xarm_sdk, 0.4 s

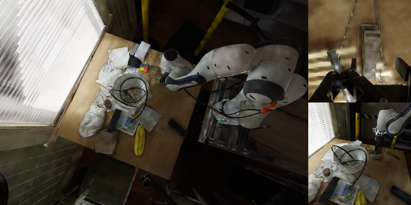R 473 -90 93, -1 1 -100, 21 98 0, 65. Camera 453 272 1101, 4 -16 -99, -95 -31 1
arm.set_servo_cartesian([473.0, -89.6, 93.3, 179.8, -0.7, 168.1])
arm.set_gripper_position(654)

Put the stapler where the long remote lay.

arm.set_servo_cartesian([471.7, -90.8, 37.1, 180.1, -0.4, 168.3])
arm.set_gripper_position(657)
